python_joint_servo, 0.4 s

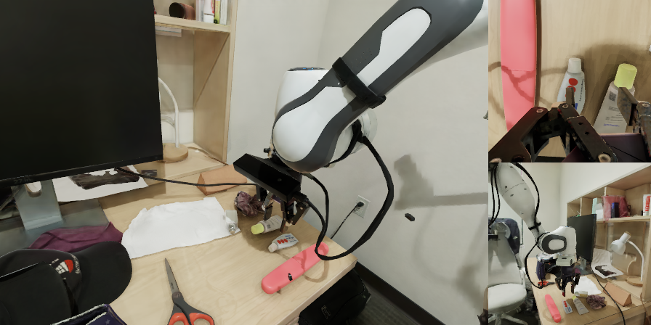R joints 22 20 -22 -128 11 148 86, 554 -10 69, 3 -3 -100, 100 -4 3, 48. Camera 314 406 440, 59 -68 -43, -73 -68 9
arm.servo_j([0.389, 0.346, -0.388, -2.236, 0.196, 2.591, 1.495])
arm.gripper.move(0.048)

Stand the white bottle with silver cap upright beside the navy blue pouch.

arm.servo_j([0.432, 0.459, -0.378, -2.074, -0.088, 2.657, 1.213])
